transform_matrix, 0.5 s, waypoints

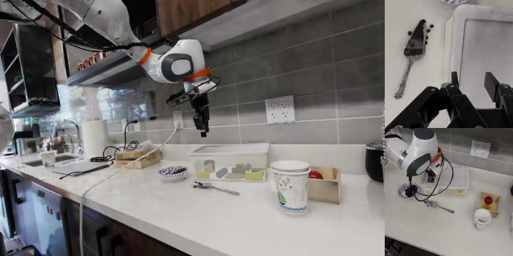R 649 -69 208, 29 12 -95, 91 27 31, 39. Camera 11 -502 268, 79 61 -5, 61 -79 -11
matrix: -0.291 0.912 0.288 0.649 0.956 0.266 0.124 -0.069 0.036 0.311 -0.950 0.208; gripper: 0.039

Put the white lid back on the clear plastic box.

matrix: -0.298 0.909 0.292 0.646 0.954 0.271 0.130 -0.070 0.039 0.317 -0.948 0.213; gripper: 0.040
